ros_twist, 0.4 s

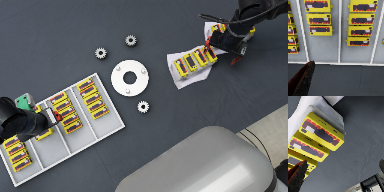R 307 -342 127, -14 18 -97, -84 -54 2, 86. L 408 227 158, -1 0 -100, -6 -100 0, 87. Camera 217 8 919, 15 -10 -98, -55 -84 0

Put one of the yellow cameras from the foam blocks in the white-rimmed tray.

right_twist: {linear: {x: 0.098, y: -0.289, z: 0.040}, angular: {x: 0.08, y: -0.01, z: -1.61}}
right_gripper: {position: 0.086}
left_twist: {linear: {x: 0.000, y: 0.000, z: 0.000}, angular: {x: 0.00, y: 0.00, z: 0.00}}
left_gripper: {position: 0.087}
